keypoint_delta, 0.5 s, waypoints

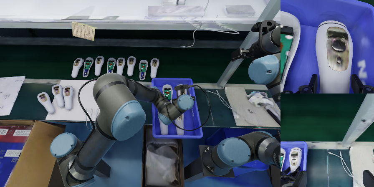R 471 538 544, 1 90 45, 100 0 -3, 87. L 273 912 559, 21 79 57, 97 -26 0, 57. Camera 953, -1 83 55, 100 2 0

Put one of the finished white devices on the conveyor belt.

L502502500461510500539490500
